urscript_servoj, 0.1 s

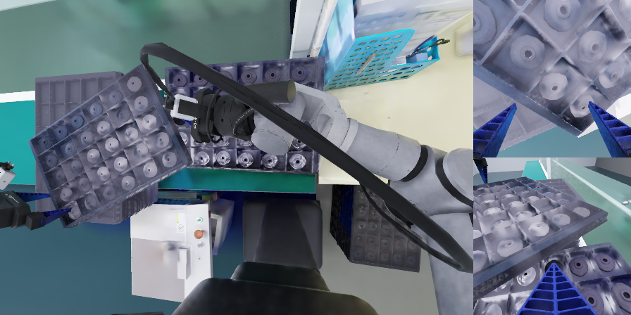R joints -68 -21 58 -81 -86 30 -120, 401 245 238, 12 93 -36, 99 -13 0, 0. L joints 47 95 41 -62 114 91 148, 164 623 255, 2 -21 -98, -32 -93 19, 103. Camera 295 -2 721, -1 20 -98, -1 -98 -20
servoj([-1.1864, -0.3638, 1.0165, -1.4148, -1.5001, 0.5263, -2.0984]) # right
rq_move(255) # right
servoj([0.8170, 1.6594, 0.7159, -1.0791, 1.9897, 1.5951, 2.5869]) # left
rq_move(0) # left

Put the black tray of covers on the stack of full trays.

servoj([-1.1937, -0.3473, 1.0064, -1.3829, -1.5257, 0.5353, -2.1254]) # right
servoj([0.8160, 1.6596, 0.7159, -1.0791, 1.9890, 1.5949, 2.5868]) # left
